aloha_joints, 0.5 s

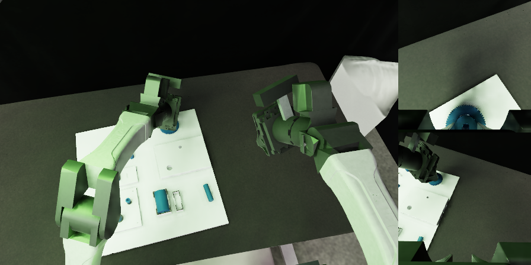R joints -1 74 69 -43 -16 -17, 327 -223 199, 64 27 -72, 37 -93 -2, 28. L joints -26 138 113 -25 0 0, 528 -3 32, 58 -28 -77, -44 -90 0, 30. Camera 14 -4 827, 50 -9 -86, -19 -98 0
[-0.447, 2.404, 1.972, -0.439, 0.002, 0.004, 0.40, -0.019, 1.298, 1.203, -0.753, -0.284, -0.289, 0.38]

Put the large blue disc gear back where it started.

[-0.447, 2.404, 1.969, -0.432, 0.008, 0.004, 0.00, -0.019, 1.298, 1.203, -0.753, -0.284, -0.289, 0.38]
